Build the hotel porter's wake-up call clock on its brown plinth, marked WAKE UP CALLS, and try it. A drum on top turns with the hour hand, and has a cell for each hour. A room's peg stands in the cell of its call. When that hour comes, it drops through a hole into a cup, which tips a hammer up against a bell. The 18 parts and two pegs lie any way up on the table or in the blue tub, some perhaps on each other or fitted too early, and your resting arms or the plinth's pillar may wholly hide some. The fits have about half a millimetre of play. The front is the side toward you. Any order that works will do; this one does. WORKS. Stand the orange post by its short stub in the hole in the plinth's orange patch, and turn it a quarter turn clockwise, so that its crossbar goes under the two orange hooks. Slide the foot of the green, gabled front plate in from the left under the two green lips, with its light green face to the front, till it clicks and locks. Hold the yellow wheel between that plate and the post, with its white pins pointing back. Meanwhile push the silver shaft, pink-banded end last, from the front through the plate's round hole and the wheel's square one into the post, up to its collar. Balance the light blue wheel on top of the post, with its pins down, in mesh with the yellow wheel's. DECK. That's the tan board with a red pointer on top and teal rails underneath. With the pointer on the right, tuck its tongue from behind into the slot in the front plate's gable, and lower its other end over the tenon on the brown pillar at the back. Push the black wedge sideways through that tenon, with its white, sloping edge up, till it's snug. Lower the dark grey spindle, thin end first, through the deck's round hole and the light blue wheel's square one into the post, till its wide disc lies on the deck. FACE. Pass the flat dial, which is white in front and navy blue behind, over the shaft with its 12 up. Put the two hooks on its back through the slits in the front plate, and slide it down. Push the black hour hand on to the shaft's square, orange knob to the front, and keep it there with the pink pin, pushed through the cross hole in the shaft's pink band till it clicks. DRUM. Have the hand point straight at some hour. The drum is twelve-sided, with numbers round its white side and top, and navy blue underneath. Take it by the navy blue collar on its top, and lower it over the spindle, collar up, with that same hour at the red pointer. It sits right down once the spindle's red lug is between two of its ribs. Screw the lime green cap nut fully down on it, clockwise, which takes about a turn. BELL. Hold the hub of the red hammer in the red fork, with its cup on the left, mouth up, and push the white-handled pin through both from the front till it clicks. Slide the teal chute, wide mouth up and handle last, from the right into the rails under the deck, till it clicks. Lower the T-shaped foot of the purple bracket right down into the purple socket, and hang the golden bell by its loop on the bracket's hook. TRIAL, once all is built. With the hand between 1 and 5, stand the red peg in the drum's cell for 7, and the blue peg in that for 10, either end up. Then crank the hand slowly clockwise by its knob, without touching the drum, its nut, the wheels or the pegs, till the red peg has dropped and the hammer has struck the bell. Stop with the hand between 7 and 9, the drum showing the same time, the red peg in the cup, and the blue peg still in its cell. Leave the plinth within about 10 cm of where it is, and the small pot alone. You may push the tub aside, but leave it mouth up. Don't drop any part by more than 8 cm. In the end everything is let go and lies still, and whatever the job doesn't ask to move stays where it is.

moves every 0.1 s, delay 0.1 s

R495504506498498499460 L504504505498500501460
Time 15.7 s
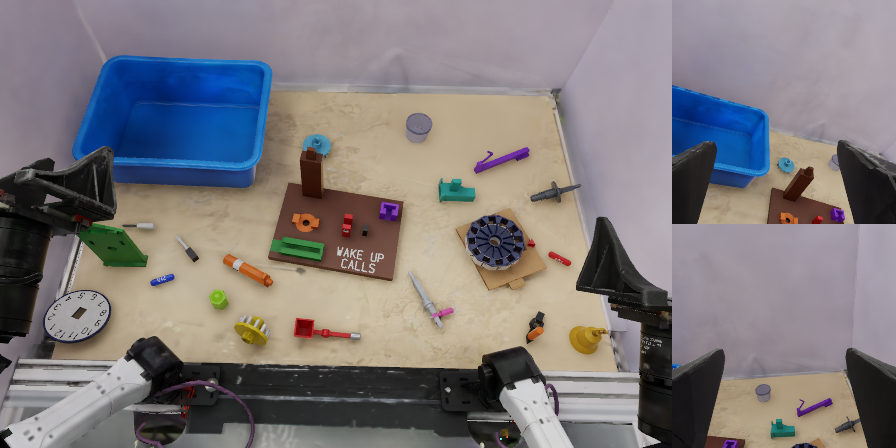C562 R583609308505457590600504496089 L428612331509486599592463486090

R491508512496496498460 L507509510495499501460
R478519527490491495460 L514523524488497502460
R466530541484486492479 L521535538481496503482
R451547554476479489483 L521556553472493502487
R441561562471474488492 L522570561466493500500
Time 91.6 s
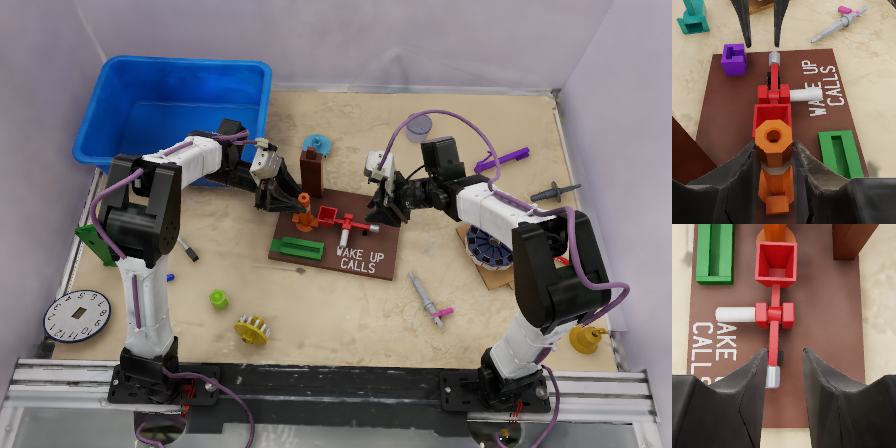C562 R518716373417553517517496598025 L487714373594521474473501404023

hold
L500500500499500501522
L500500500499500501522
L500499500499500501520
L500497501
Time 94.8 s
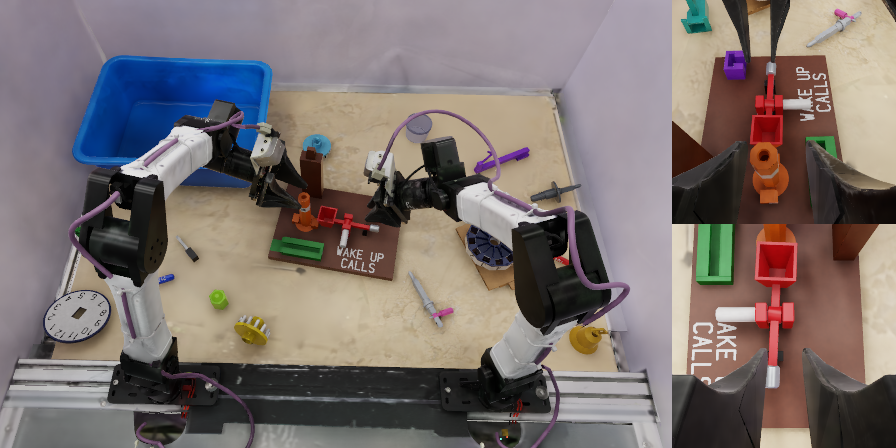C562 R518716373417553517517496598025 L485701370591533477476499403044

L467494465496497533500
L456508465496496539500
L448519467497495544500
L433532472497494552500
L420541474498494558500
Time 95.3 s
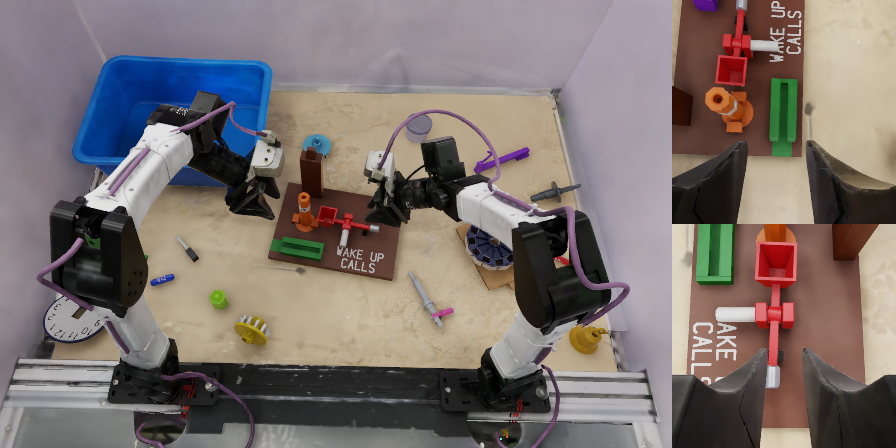C562 R518716373417553517517496598025 L472697361573566483483494402044

L407545476498494564500
L397545477498494567500
L397535481500495566500
L399524485501496564500
L408510488503498559500
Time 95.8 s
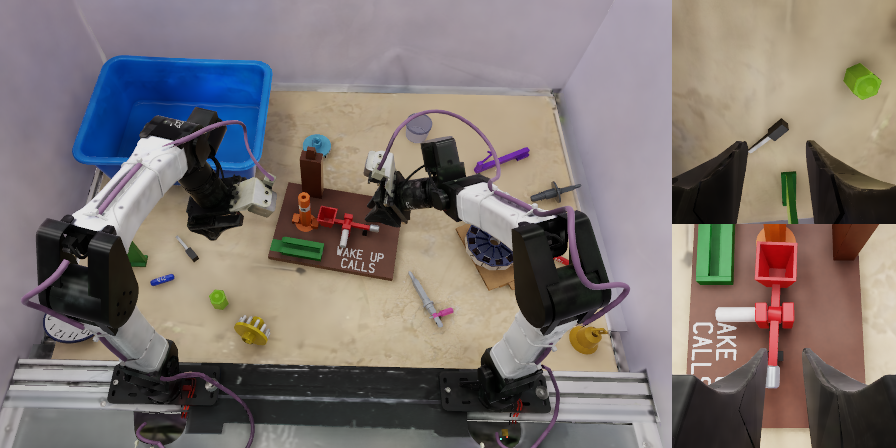C562 R518716373417553517517496598025 L443708355514598489496490401044

L416500491503500555500
L427493493504501549500
L435490496504502545500
L446492497504502538500
L453495499504503532500
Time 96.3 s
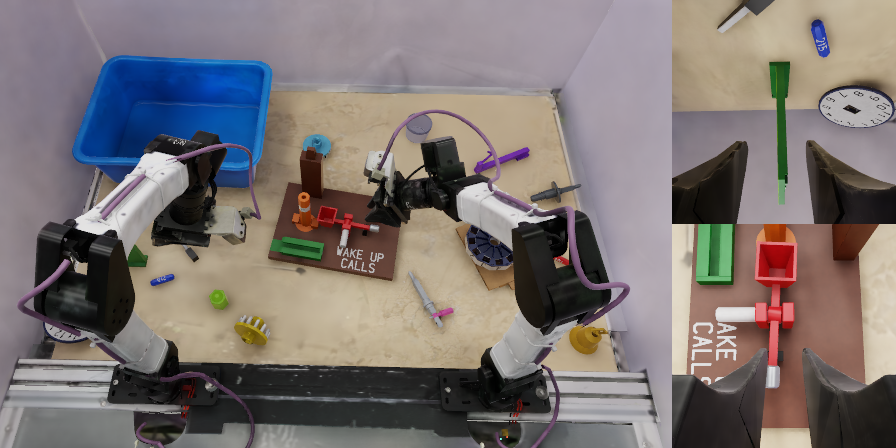C562 R518716373417553517517496598025 L418709352460591494501494400044

L463504500503502523500
L471511500501502515500
L477513499500501510500
L482512498498501508500
L488508498498501507500
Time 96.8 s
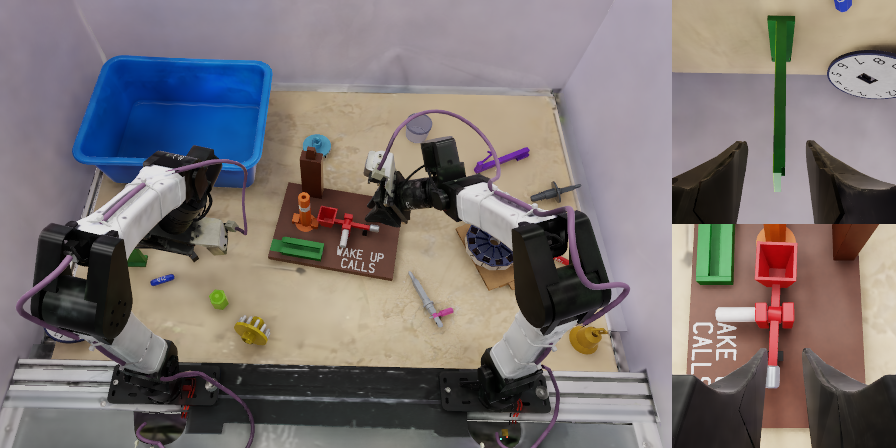C562 R518716373417553517517496598025 L409711352444583498501498400044

L491505498498502506500
L491504498497502505500
L492504496496502505500
L492503496496501505500
L492503496497501505500
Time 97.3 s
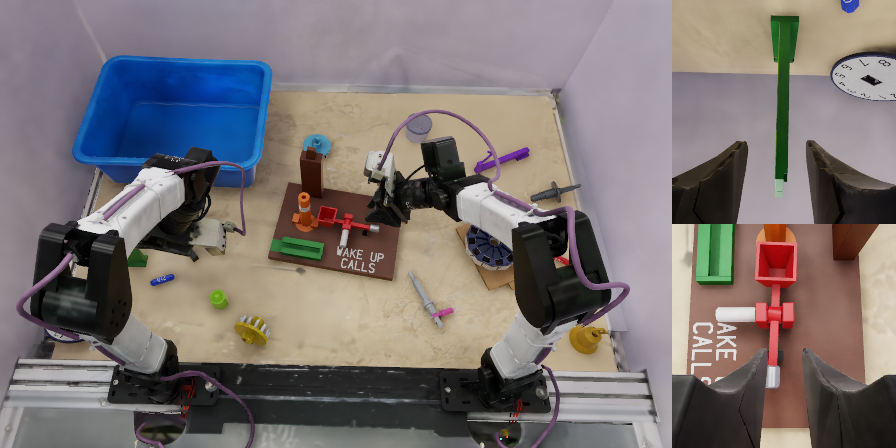C562 R518716373417553517517496598025 L408712352443582499501499400044

L493503496497501505500
L495503497497501504500
L497502499498501502500
L499502501
L500502500
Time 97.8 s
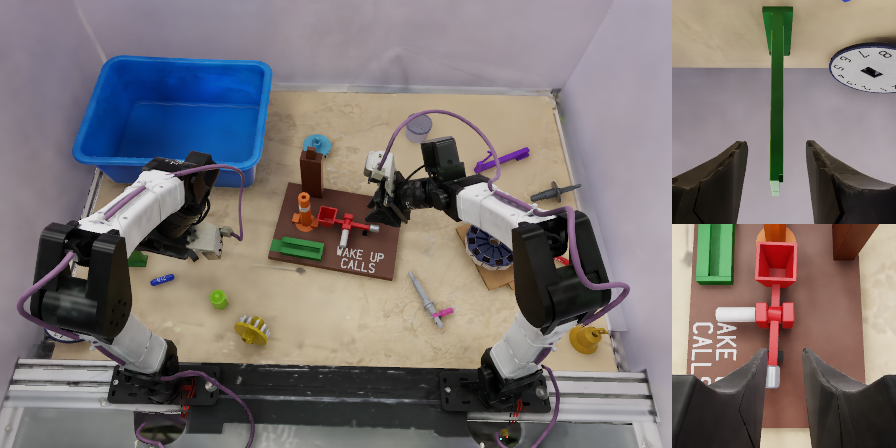C562 R518716373417553517517496598025 L406712351440580498500497400044

L500503500
L501502500
L501502500
L501501500
L501500500
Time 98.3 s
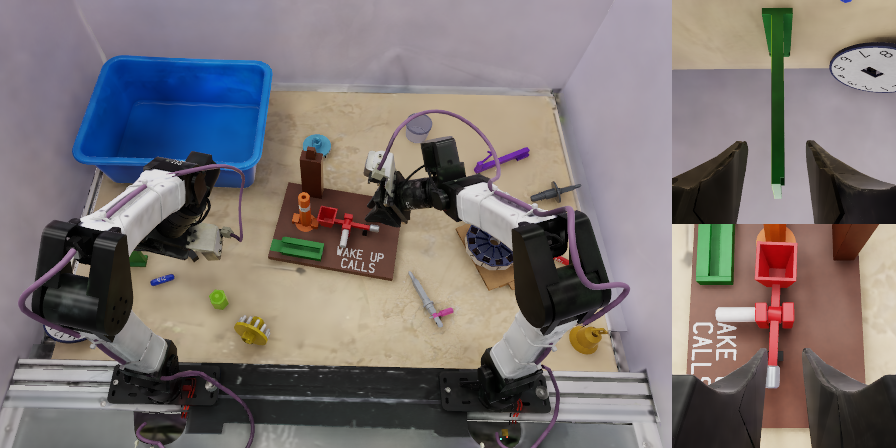C562 R518716373417553517517496598025 L406712351439580497499496400044

hold
L498503500
L496506499
L493511499
L491514500
L490515502501500501500
L490516503
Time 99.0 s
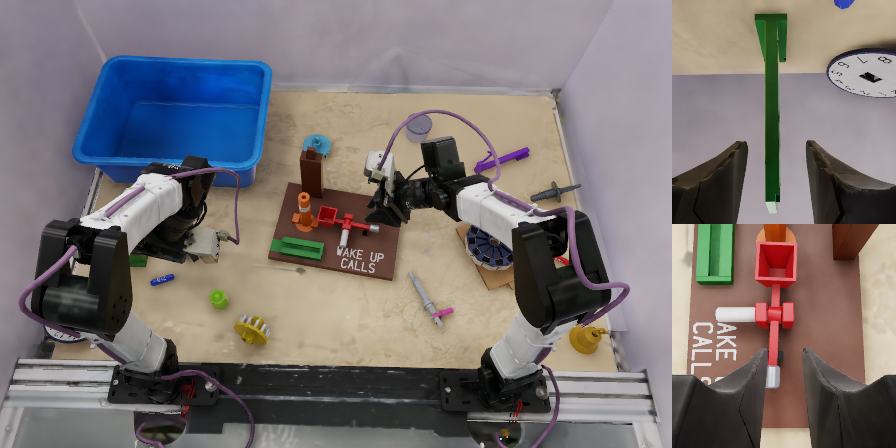C562 R518716373417553517517496598025 L404715350440580496500495400044

L490516504
L489515504
L488514505
L489514505
L489515505
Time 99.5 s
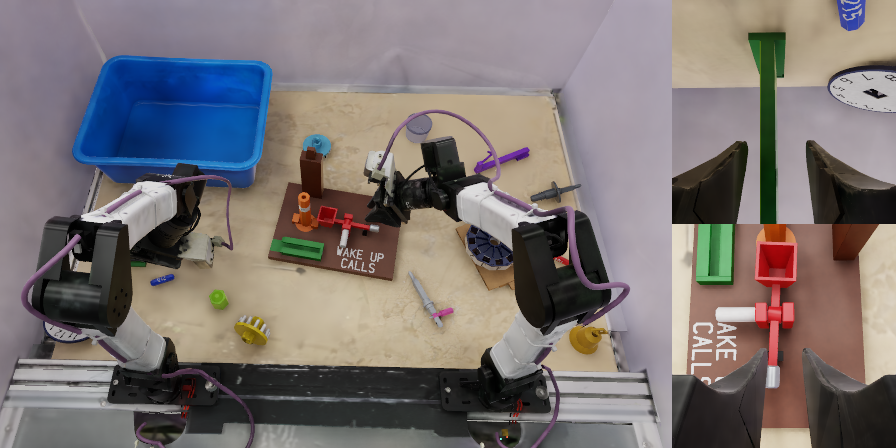C562 R518716373417553517517496598025 L399722350439579495501495400044

L489515506
L490513506
L491511506
L493508506
L495506505
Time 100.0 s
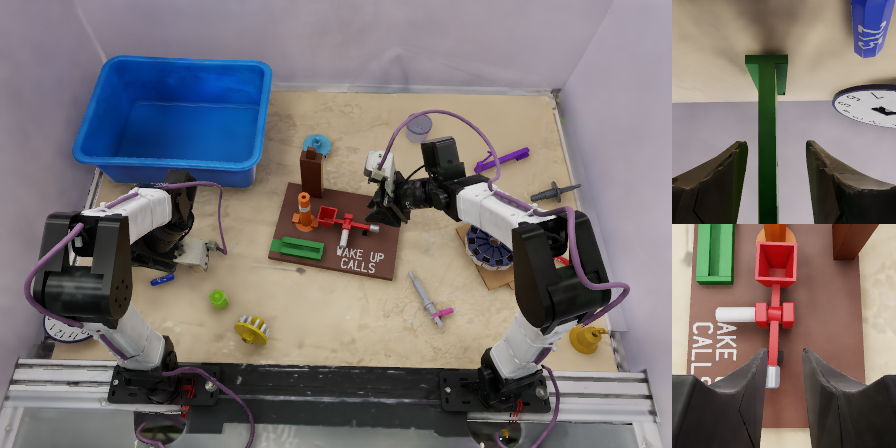C562 R518716373417553517517496598025 L396727350440580496501495400044

L496503504
L498501503
L498500502
L499500501
hold
